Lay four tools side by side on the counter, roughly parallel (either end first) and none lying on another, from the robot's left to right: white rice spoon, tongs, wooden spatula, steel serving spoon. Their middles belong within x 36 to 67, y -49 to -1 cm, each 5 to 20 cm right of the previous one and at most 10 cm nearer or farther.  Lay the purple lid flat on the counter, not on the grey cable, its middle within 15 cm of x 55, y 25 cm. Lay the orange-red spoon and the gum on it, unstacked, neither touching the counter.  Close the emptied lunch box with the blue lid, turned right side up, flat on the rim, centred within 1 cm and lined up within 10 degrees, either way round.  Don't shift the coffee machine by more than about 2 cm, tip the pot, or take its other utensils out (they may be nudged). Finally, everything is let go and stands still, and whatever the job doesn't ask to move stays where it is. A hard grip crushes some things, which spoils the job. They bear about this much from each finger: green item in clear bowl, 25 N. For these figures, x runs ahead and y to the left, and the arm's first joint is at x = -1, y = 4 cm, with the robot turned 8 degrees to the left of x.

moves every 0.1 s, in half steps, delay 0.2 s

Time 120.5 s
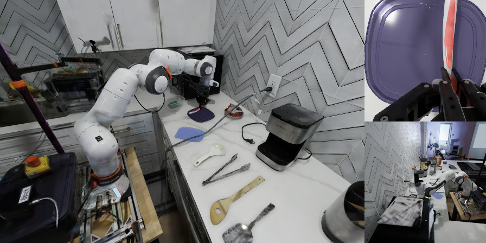C535 R531637484484597481436504577009e459553411

R501516507509500504517
R501512507509500504517
R501510507509500504508
R500510509509500504500
R500510509509500504500
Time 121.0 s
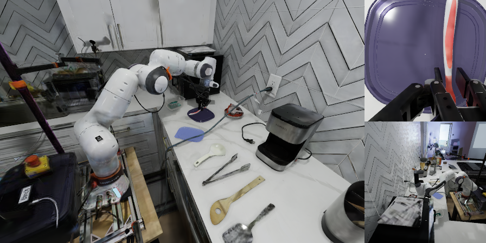C535 R531638483484597482437504577026e459553411

R501510507507500503500
R501506503
R499504502
hold
hold
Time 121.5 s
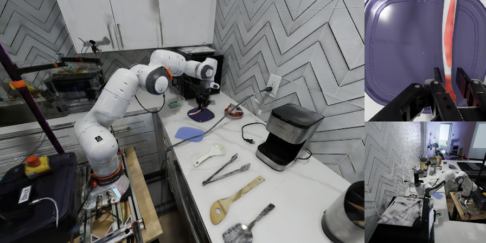C535 R532639484482597485437500578026e460553410

R497498503
R497498501
hold
hold
hold
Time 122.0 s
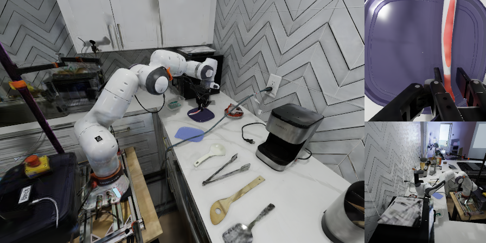C535 R531640485482597485437500577026e460553410

hold
R504480502
R507462503
R502424510503500499500
R493388515506500501500
R444372520518504504500
R400368526530506507500
R351398530537508511500
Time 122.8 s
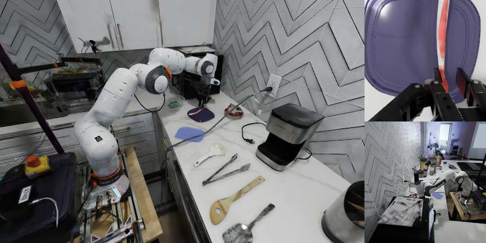C535 R531628488483598491437497577026e457549408

R322430532541510510500
R311466527538512509500
R306500514533512511500
R329530493524512511500
R360540488517512510500
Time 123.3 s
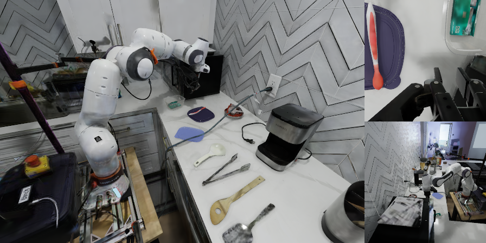C535 R509609502479596518439473574026e446533398

R409524487514510504500
R442504493513506501500
R469492495509504500500
R486488498
R494490499
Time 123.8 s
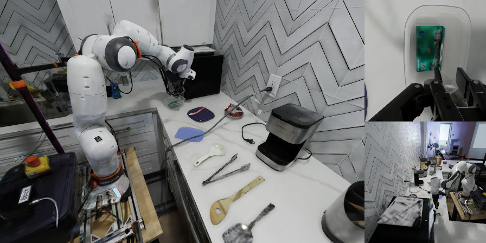C535 R486615502476592530445461574026e434523389

R498492504
R500492504
R499492506
R500492504
R501494503
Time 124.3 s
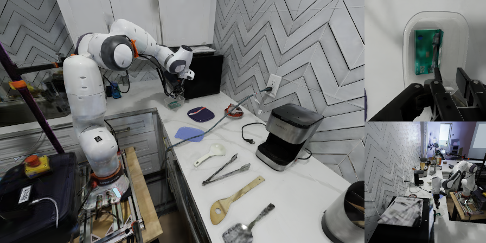C535 R485614502476592531445461574026e432522388

R501496503
hold
hold
hold
R498512504
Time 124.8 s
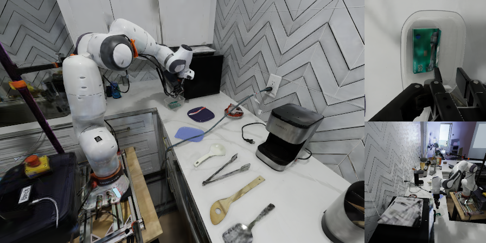C535 R485613502476592532445460573026e432522388

R497522507
R493544515
R491564520497500501500
R489576524
R490576526
R493566525
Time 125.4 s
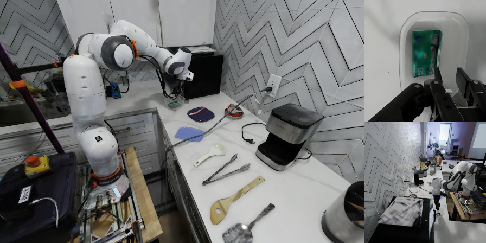C535 R483619504476592531445461573026e432523389

R494554522
R493542519
R495534515
R496526514
R496524514
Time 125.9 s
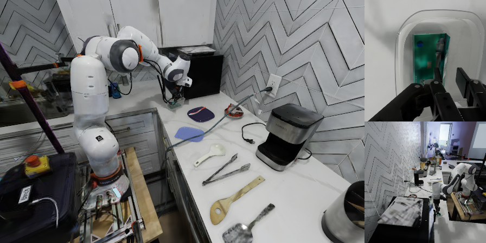C535 R482628506476592531445461574026e435525393

R494524513
R494522513
R494522513
R494522513
R497518512
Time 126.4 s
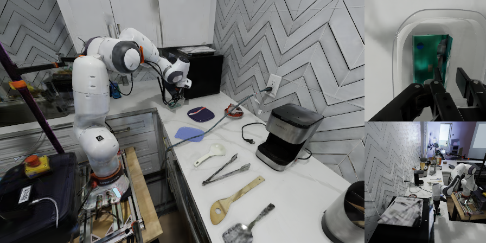C535 R481631507476592531445461574026e436526394

R498514510
R498512510
R498510510
R498508510
R498508508
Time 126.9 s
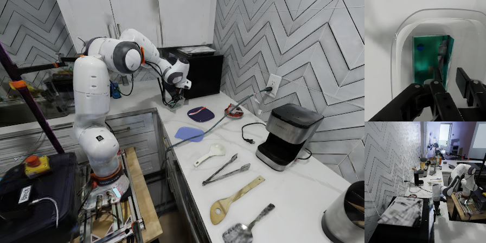C535 R481632508476592531445461574026e436526395

R502504505
R505502504
R505498503
R505496503
R503496503
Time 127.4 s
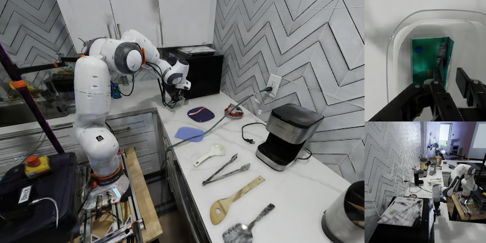C535 R480634508476592531445461574026e436527396

hold
hold
hold
hold
hold
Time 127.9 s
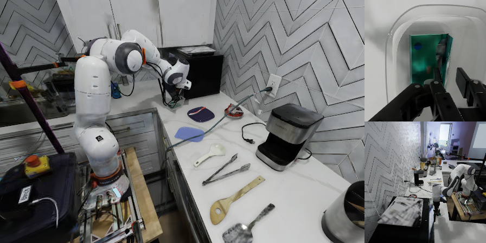C535 R481633509476592531445461574026e437527396

R499500497498500499477
R499500497498500499477
R499500497498500499480
R499500497498500499489
hold
hold
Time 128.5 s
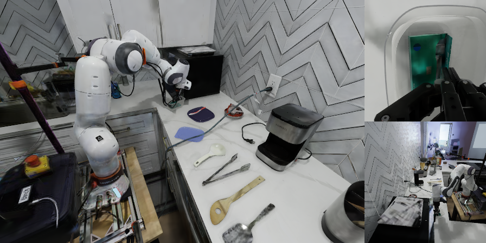C535 R481633509476592531445461574004e437527396

hold
hold
hold
hold
hold
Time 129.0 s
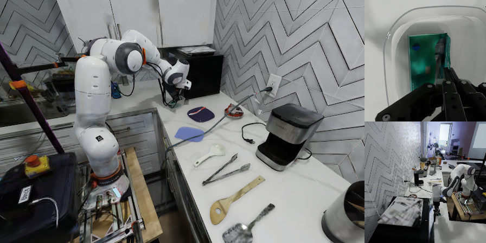C535 R481633509476592531444461573003e437527396

hold
hold
hold
hold
hold
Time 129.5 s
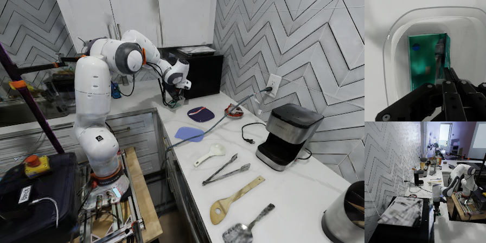C535 R481633509476592531445461574003e437527396

R501500498500500500514
R501500498500500500505
hold
R503498499500502500495
hold
hold
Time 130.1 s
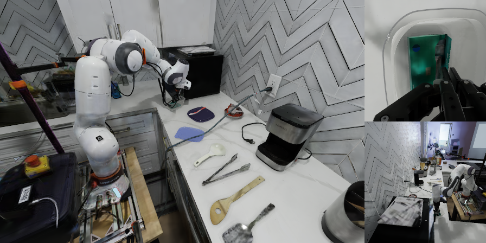C535 R481634509476592530445461574007e437527396

hold
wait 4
R500498500500500500494
R500498500502500501494
hold
hold
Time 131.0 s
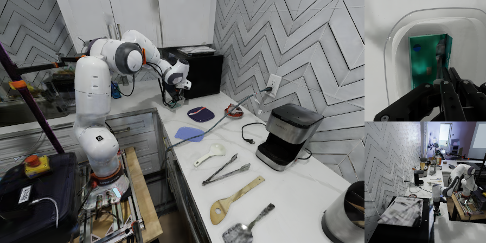C535 R481633509476592530445461574003e437527396

hold
hold
hold
hold
hold
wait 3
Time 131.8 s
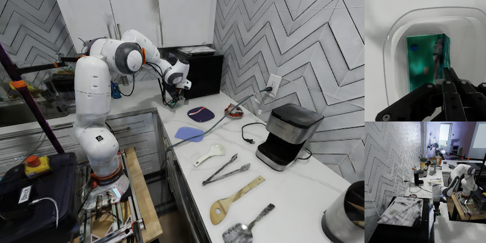C535 R481633509476592531446461574003e437527396

hold
hold
hold
hold
hold
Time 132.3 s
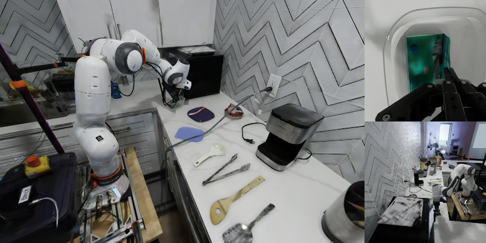C535 R481633509476592531446461574003e437527396

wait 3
R497488501
R497474501
R497448501
R497422501
R499400502
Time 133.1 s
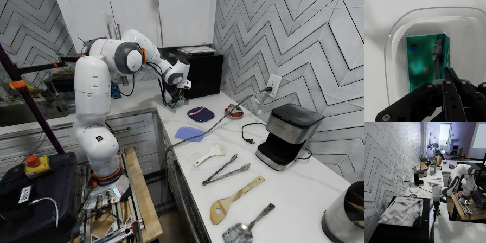C535 R481632509476592531445461574003e436526395

R501388503
R504386502
R505388503
R508400502496504498498
R510410502495504497498
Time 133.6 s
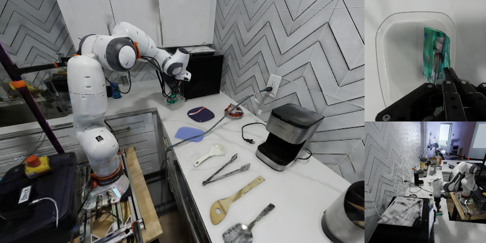C535 R480614509475591533444459572003e432523390

R511432501495504497498
R513448501492504498498
R513470500492504498498
R515484500494504499498
R515492500494504499498
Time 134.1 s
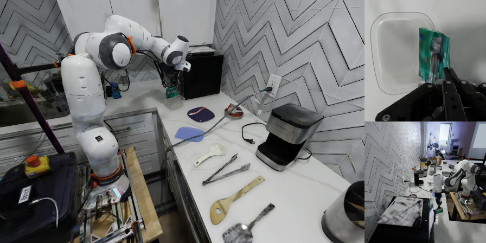C535 R479602509475591533444459572003e430521388

R513494500494504499498
R513494501495504497498
R513494501495504497498
R512494503
R509496504
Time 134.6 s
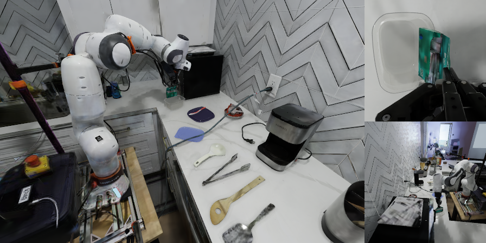C535 R480601508476592532445460573003e430521388

R506500505
R504504506
R503506503
R501504503
hold
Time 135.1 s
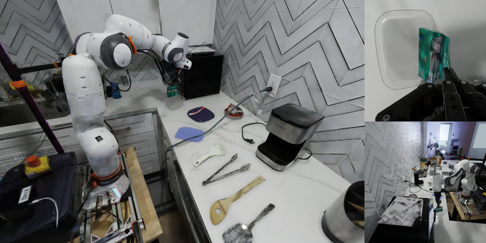C535 R481600509476592531445461574003e431522388

hold
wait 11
R517498483
R537500469
R556500451
R570500440500500500498
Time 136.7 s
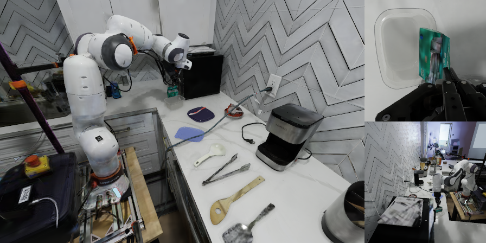C535 R483600508477592531446461575003e431522389

R564500444
R564500444
R561498445
R555498453
R558496450503498503498
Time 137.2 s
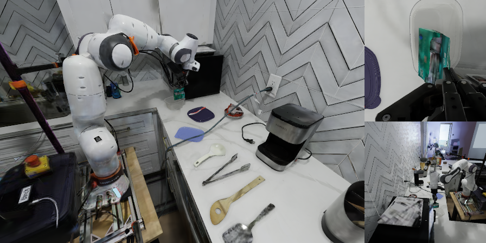C535 R496601497478593530447463576003e433522387

R563496450
R558496456
R562498456505498503498
R566500458505500503498
R561502464507498503498
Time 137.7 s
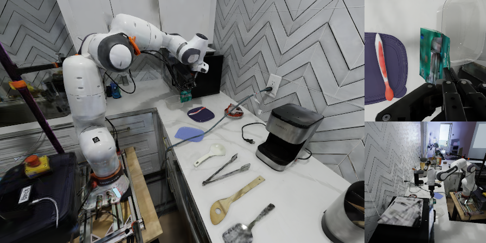C535 R508600486479593529447464577003e435522384

R566504462506498505498
R569504461506498505498
R565504469506498505498
R569504466506498505498
R571504465506498505498
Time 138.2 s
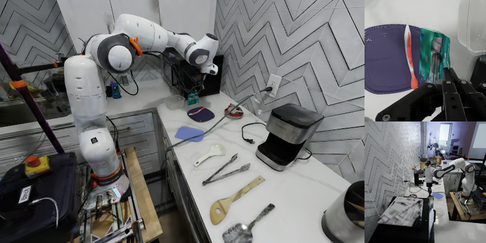C535 R521600475480593529448464578003e439523383

R566504471506498505498
R569516470507498503498
R569528470507498503498
R553528481507498503498
R540546490506496505498
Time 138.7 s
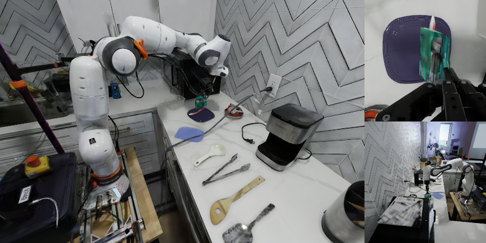C535 R533602466480593530449464579003e444525383

R529560498506496505498
R519574507507496503498
R516584512508498502498
R508584521509498500498
R498580528509500500498
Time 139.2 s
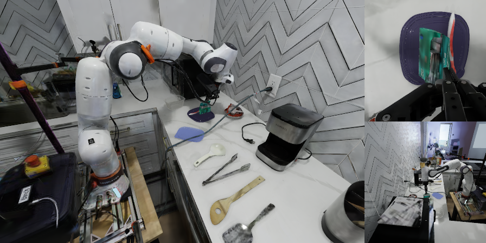C535 R537611462478593529449464578003e448528384

R487570538509500500498
R481560546509500500498
R476556551508498497498
R477554549508500497498
R484542539507500499498
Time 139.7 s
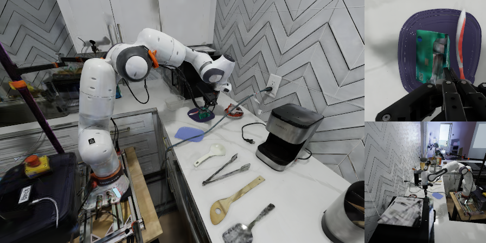C535 R535623466477593529449463578003e451530387

R487538533507502499498
R490534531507504499498
R491532529507504499498
R490530526506504501498
R490526526506504501498
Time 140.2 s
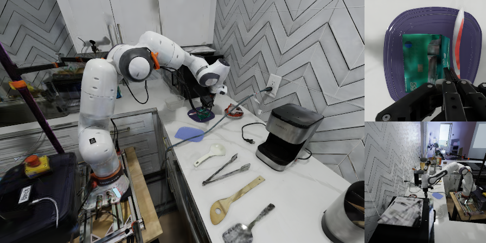C535 R533628471478593529448464577003e451531389

R493526525506504501498
R493524525506504501498
R494522523506506501498
R495522524507506499498
R494520522507506499498
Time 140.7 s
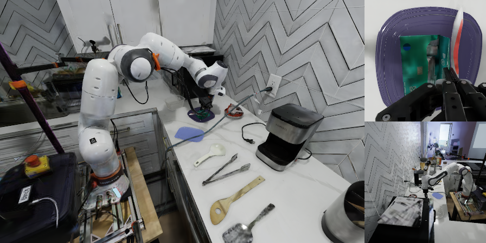C535 R531631473477593529447463577003e451531390

R495518520506506501515
R497516516506506501515
R500514515506506501512
R500512515506506501500
R500512515506506501500
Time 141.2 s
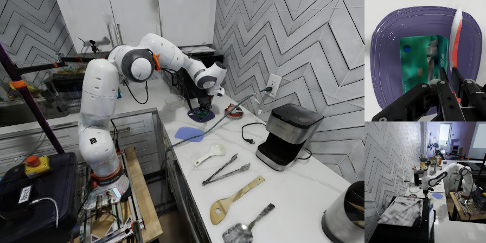C535 R530633474477593529447463577018e451532390

R500512515506506501500
R499512511504504500500
R500508504
hold
hold
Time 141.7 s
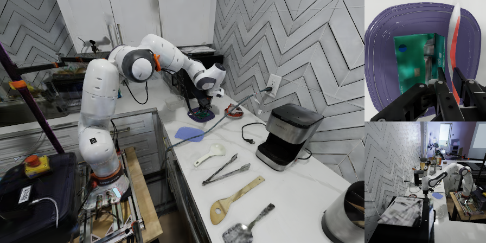C535 R530634476478592531449462577018e452532390

R501496498
hold
hold
hold
hold
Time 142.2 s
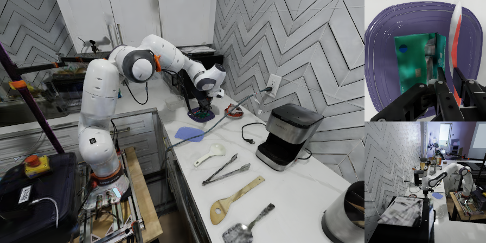C535 R530634476478592532449461577018e452532390

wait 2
R503482495
R508468488
R507440470500486500500
R506418454499472502500
R492424441499446502500
R483440432497424501500
R474464433496410498500
R470482436496404498500
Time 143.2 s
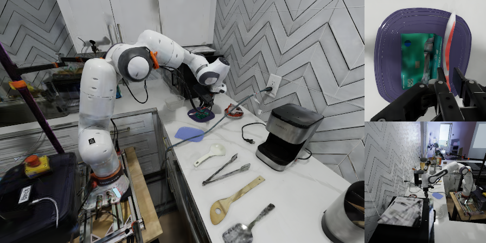C535 R530623469473592529436460565018e450530387

R469492439496400498500
R471494438497400501500
R476498438497400501500
R480500438497400501500
R484504435497400501500
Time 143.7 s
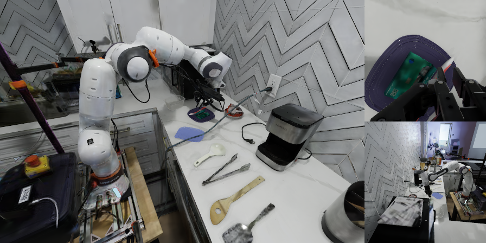C535 R522619458463592509409462517018e451529386

R484504435496400500500
R485506433496400500500
R484506431496400500500
R480506425497400501500
R476506418496400500500
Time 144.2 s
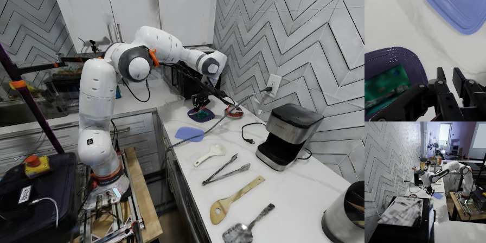C535 R519621449466593486416463461018e449529386

R473504417496402500500
R474504418496402498500
R479506426499414497500
R482504434499426497500
R488502446499444497500
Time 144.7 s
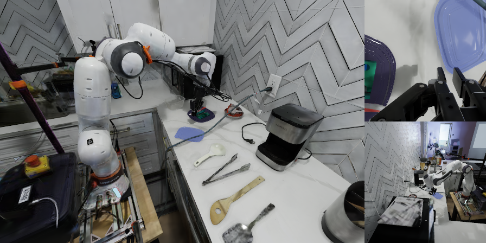C535 R514623438479592468453462421018e443525384

R494500455499458497500
R500500467499474497500
R505500476499484497500
R508498482499490497500
R509498485497492497500
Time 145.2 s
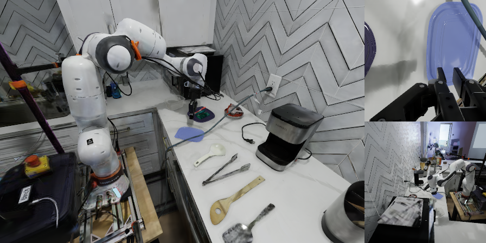C535 R511623433487593464473462412018e436521381

R510498487498494495500
R507498490
R503498493
R502496496
hold
